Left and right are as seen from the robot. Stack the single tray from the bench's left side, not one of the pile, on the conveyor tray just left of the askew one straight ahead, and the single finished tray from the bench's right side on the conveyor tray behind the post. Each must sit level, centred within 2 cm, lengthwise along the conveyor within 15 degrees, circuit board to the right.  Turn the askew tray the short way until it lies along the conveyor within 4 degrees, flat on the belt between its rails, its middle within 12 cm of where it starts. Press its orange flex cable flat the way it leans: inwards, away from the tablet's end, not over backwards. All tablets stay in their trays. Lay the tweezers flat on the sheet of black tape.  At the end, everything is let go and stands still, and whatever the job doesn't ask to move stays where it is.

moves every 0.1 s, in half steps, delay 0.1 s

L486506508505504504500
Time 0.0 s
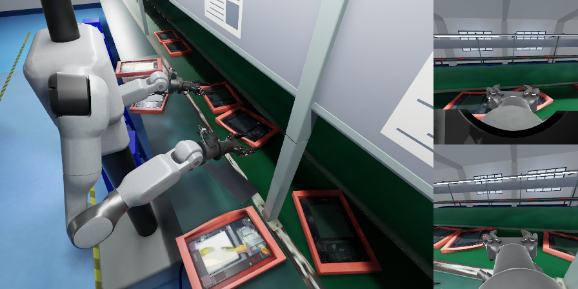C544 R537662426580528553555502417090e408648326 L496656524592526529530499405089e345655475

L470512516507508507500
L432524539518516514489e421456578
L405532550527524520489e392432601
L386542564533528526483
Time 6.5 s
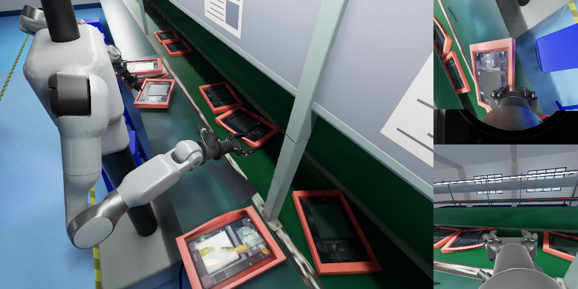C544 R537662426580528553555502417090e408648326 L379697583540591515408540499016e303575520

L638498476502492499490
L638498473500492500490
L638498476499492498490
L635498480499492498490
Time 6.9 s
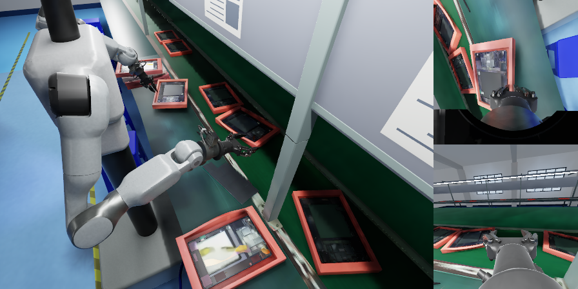C544 R537662426580528553555502417090e408648326 L406696579539590519409541492016e315577532

L632500485500492500490
L632500492500490500490
L629500499501490502490
L627500510502490503490
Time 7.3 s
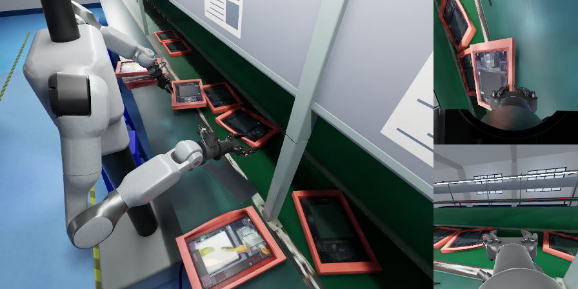C544 R537662426580528553555502417090e408648326 L433696577537590522410541483016e339574546

L629500512501488502490
L627502520503488500490
L631500525504488499490e650488514
L630498528503486500490e646494502
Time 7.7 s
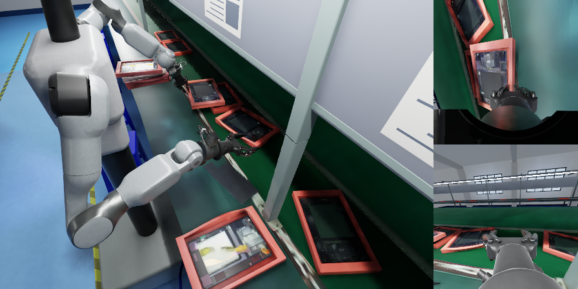C544 R537662426580528553555502417090e408648326 L459697578535590524412541474016e368571553

L628498529503486500490
L601512529504488499490
L573524524504492499490
L528530519
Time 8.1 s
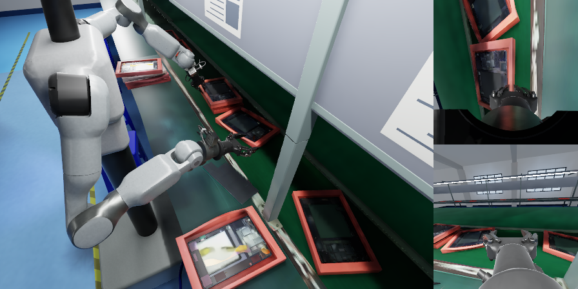C544 R537662426580528553555502417090e408648326 L480699580533590528415541468016e389573552

L509522513
L499510508500500500516
L498504501500502500516
L498502501501502502514
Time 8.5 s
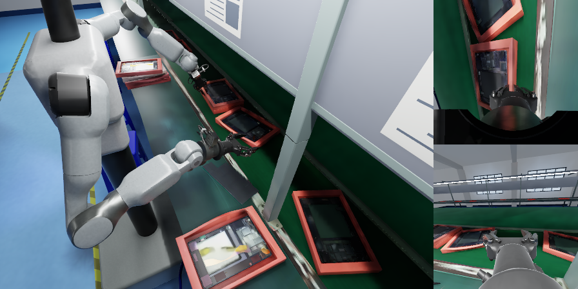C544 R537662426580528553555502417090e408648326 L482702582533590528415542468027e393576551

L494502502
L494502502
L496502501
L496502501
L496504501
hold
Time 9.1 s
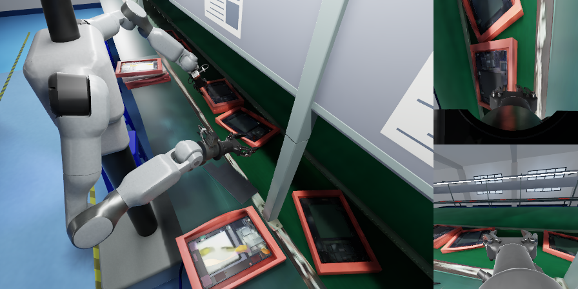C544 R537662426580528553555502417090e408648326 L481702582533590529415541468031e393575551

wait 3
L494482495
L489466491
L496456463499498491500
L502458437497500485500
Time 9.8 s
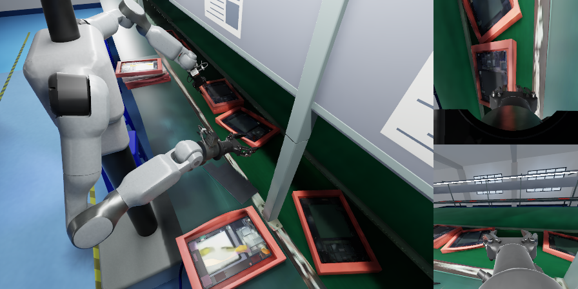C544 R537662426580528553555502417090e408648326 L480697580534589530416543468031e390574551

L519478396494502477500
L539492375494500470500
L540506359491500470500
L536510364492500471500
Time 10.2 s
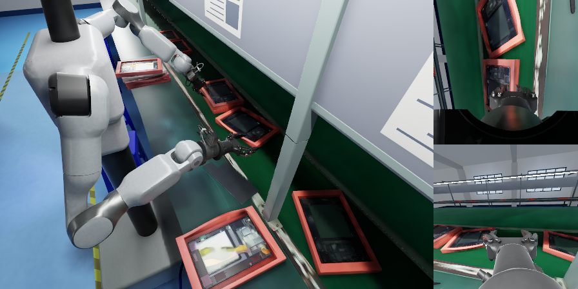C544 R537662426580528553555502417090e408648326 L486694559551582527426557466031e385575552

L537508369493502473500e530524494
L539510365492502474500e549522490
L538510367494502477500
L536514371495500479500
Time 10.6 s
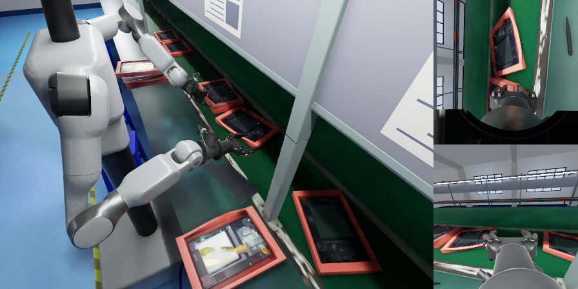C544 R537662426580528553555502417090e408648326 L495695534566571525438570463031e392582550

L540514369493500480500
L541516371494500482500e581544465
L541516375496500483500e589538456
L542514380498502484500
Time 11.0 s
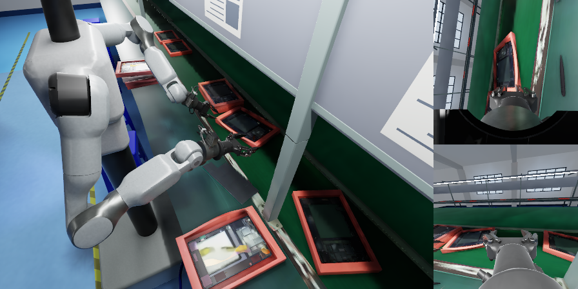C544 R537662426580528553555502417090e408648326 L504697508575562522449576461031e404593544

L532514404498500487500
L527514417497500490500e555534456
L520508452498500494500e552508466
L514504468499500496500
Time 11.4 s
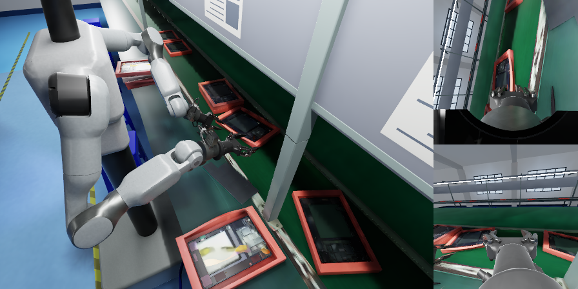C544 R537662426580528553555502417090e408648326 L509699490580557521454579459031e416600536

L508498494
L502502496e511496495
Le509490499
hold
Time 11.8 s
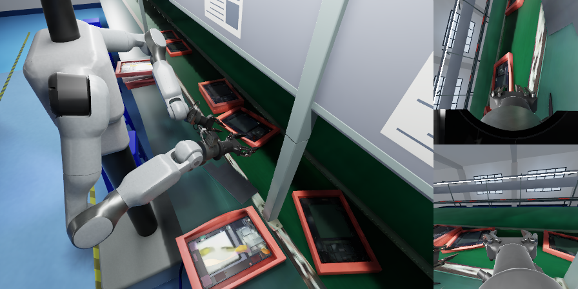C544 R537662426580528553555502417090e408648326 L510699489580556522456580459031e419600534

hold
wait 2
L511506505
L521512505
L540526511e544484472
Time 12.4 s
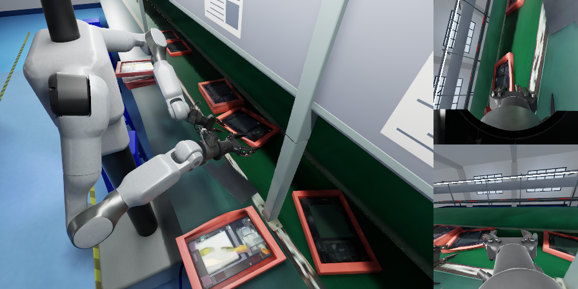C544 R537662426580528553555502417090e408648326 L513700490580555522456580459031e422599532

L554536513500502500500e557482462
L553528519
L538524522
L523518511e533486474
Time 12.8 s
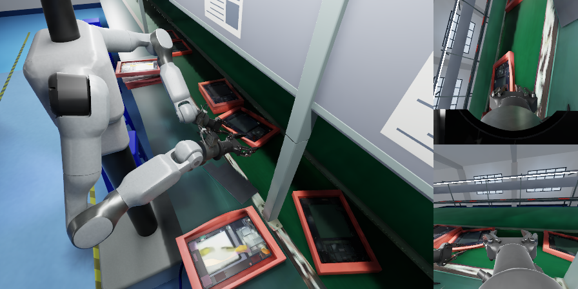C544 R537662426580528553555502417090e408648326 L522706492581555521456580459031e429597526

L513516505e536478472
L511502505502502499493
L505500507500500500493
L500500503500500500471e523478484
